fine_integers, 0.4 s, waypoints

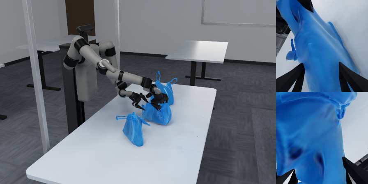R 604 -89 118, 22 30 -93, 43 82 37, 58. L 484 -61 102, 85 -5 -52, -45 -59 -67, 50. Camera 1002 -1654 820, -32 88 -34, 94 34 0
60430,-8901,11778,7190,28587,5303,5774,48381,-6134,10182,-21570,11311,-12421,5048

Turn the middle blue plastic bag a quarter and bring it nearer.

58968,-6633,11826,4563,29117,5944,5152,46245,-7049,9828,-21982,10123,-12310,4909
